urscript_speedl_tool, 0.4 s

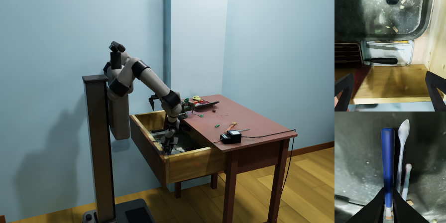R 18 890 1696, 4 97 23, -98 -1 18, 10. L -53 679 1931, 2 100 1, -93 2 -35, 89. Camera 722, 0 34 94, 100 0 0

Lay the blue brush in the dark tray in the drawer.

speedl(in_tool([-0.001, -0.003, 0.000, 0.00, 0.00, 0.00]), a=5) # right
rq_move(255) # right
speedl(in_tool([0.000, 0.000, 0.000, 0.00, 0.00, 0.00]), a=5) # left
rq_move(3) # left
